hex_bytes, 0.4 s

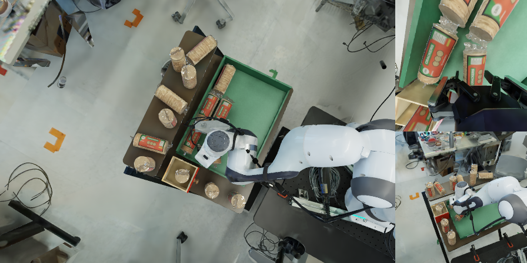R 70 1188 71, 1 100 -1, 100 -1 6, 78. Camera 1225, 0 99 12, 100 0 0

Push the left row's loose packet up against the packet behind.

80280080980C8017FFB88
